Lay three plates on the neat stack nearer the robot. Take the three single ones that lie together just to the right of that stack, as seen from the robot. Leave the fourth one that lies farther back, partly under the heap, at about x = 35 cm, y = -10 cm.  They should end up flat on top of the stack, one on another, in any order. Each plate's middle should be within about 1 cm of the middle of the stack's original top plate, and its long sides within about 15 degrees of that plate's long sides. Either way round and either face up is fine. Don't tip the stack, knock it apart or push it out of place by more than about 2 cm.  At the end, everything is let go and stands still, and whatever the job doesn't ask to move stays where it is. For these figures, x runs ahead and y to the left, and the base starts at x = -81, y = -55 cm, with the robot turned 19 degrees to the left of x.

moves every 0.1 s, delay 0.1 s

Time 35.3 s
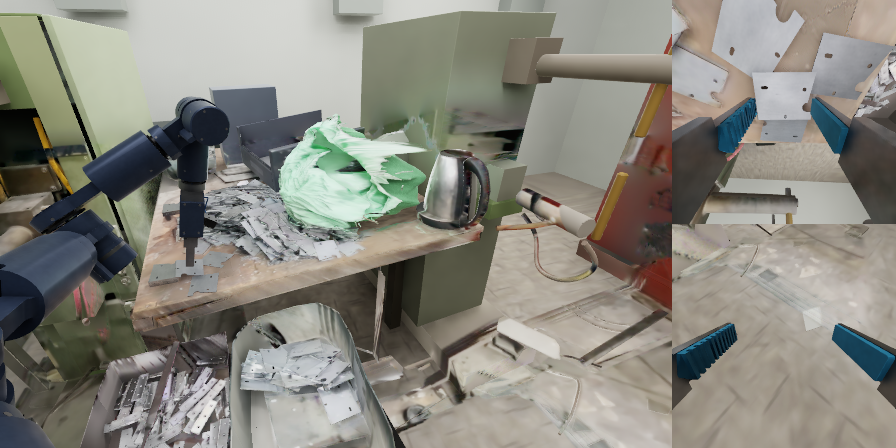C528 R669730294543568560582498443092e596640203 L416601400477597492537501407052e391558364 E534528

hold
hold
hold
L499502499500499500529
L498505499500498499529
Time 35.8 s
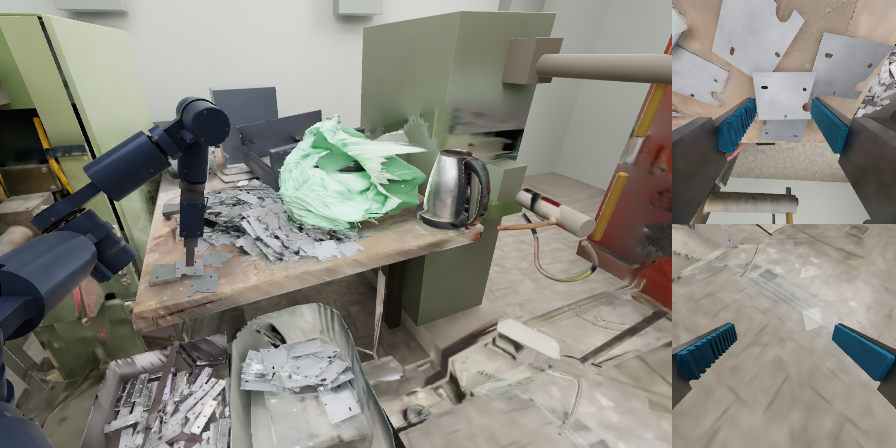C528 R669730294543568560582498443092e596640203 L416601400477597492537502407070e391558364 E534528

L497507500500499500511
L497508500
L498507499
L498506499
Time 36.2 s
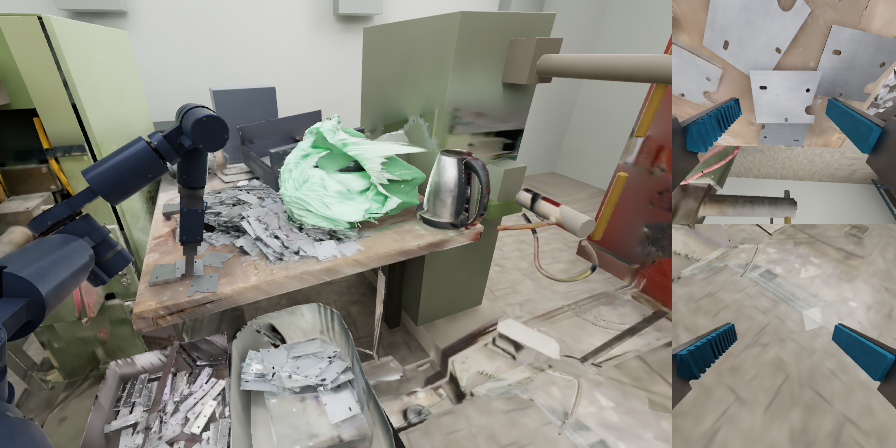C528 R669730294543568560582498443092e596640203 L415604400477597492538502408082e389560364 E534528

L499506500
L499506500
L499503500
L499502500
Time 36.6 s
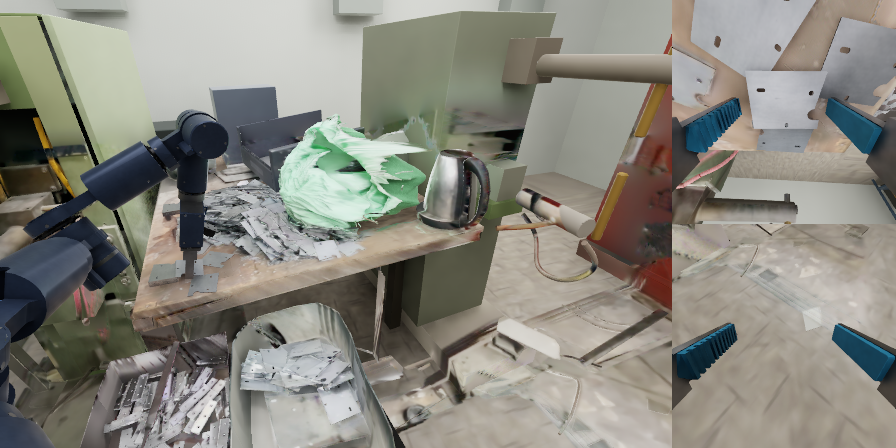C528 R669730294543568560582498443092e596640203 L415607400477597492538502408082e388561363 E534528

L499503499
L499503499
hold
L500500500500500500476
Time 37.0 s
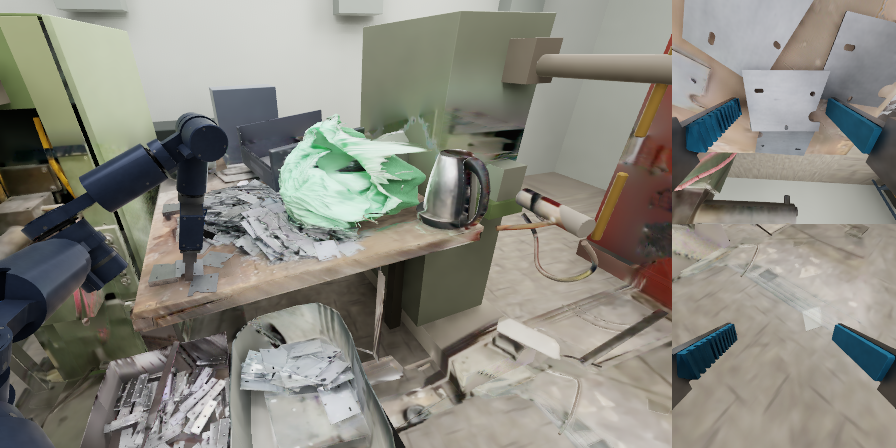C528 R669730294543568560582498443092e596640203 L414608400477597492538502408082e387561363 E534528

L500500500500500499476
L500500500500500500491
L500500500500500500491
L500499500500500500491
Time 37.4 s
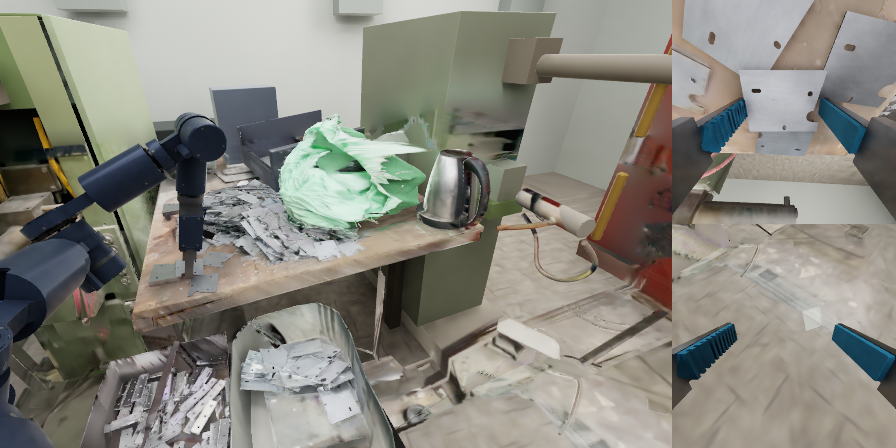C528 R669730294543568560582498443092e596640203 L414608400478597492538502408068e387561363 E534528

L500497500
L500495500
L501493500502500493490
L501492501504500487490
L500493501504500486490
